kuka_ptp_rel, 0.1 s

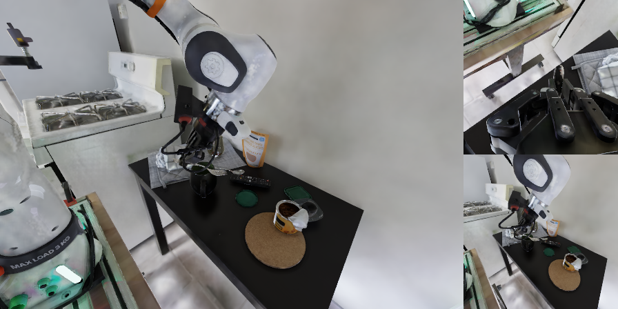R joints 3 -9 -23 -141 14 103 6, 320 -46 223, -37 43 -82, 57 80 17, 13. Camera 107 -432 510, 62 58 -53, 70 -71 3

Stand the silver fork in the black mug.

PTP_REL {A1 -0.18, A2 3.43, A3 0.00, A4 3.65, A5 3.69, A6 -5.19, A7 2.01}
GRIP(0.0)
